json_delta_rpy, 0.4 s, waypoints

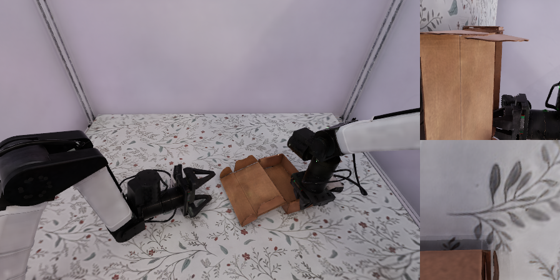R 281 -243 20, -3 6 -100, -95 -32 1, 7. L 306 26 72, 48 -87 -14, 9 -11 99, 95. Camera -91 8 578, 77 2 -64, 2 -100 -2

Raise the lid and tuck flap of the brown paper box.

{"right": {"position": {"x": 1.7, "y": 3.6, "z": 1.3}, "rotation": {"roll": 1.3, "pitch": -0.6, "yaw": 0.5}, "grip": 0.05}, "left": {"position": {"x": 1.7, "y": -1.7, "z": 8.9}, "rotation": {"roll": -1.2, "pitch": -1.3, "yaw": 0.0}}}
